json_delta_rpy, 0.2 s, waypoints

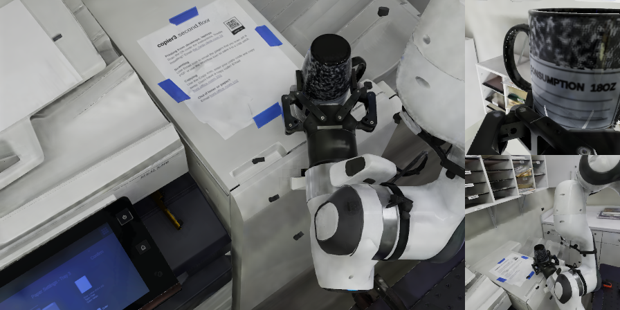R 502 -32 100, 78 -61 13, 62 78 -3, 83. Camera 194 413 780, 37 -30 -88, -63 -77 0

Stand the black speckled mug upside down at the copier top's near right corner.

{"arm": {"position": {"x": 1.3, "y": 0.9, "z": -15.3}, "rotation": {"roll": -0.2, "pitch": 0.9, "yaw": -0.5}, "grip": 0.49}}
